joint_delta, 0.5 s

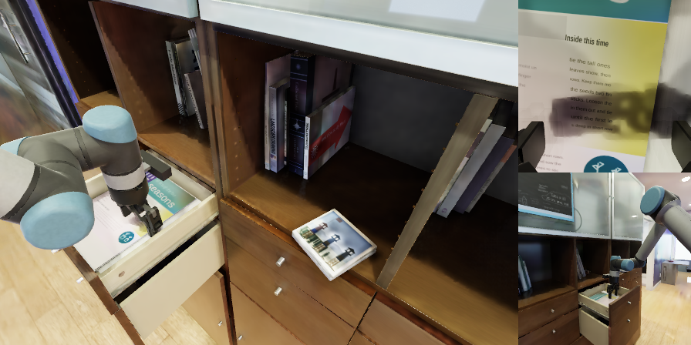R joints -196 -48 103 -143 -83 -22, 616 -8 -96, -2 13 -99, 10 -99 -13, 85. Camera 458 -510 430, 59 49 -64, 64 -77 0

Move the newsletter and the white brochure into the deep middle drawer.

R507511505479489509501
